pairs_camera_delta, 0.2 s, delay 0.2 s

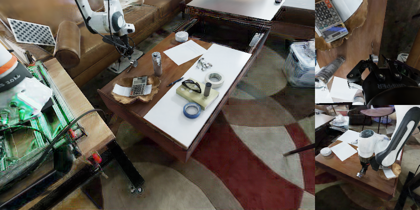R -204 -328 1051, 9 61 79, -81 -42 42, 39. Camera 726, -10 -61 -79

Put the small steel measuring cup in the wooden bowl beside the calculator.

position x=+3 y=+3 z=+11 rotation rx=-0.5 ry=+0.0 rz=-1.2 grip=-1
